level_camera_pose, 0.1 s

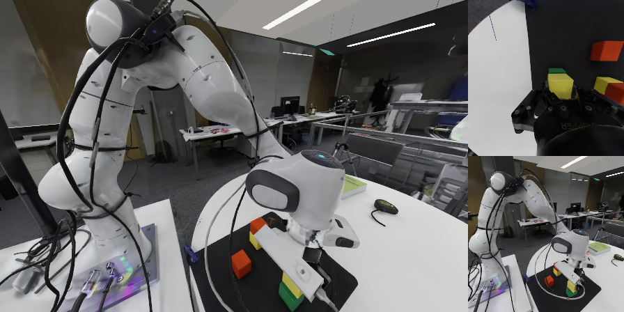R 149 445 244, -2 100 -1, -53 0 85, 50. Camera 540, -1 37 93, 100 3 0
R537611311498600499447500585050

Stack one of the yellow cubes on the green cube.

R537612311500600500447500585010
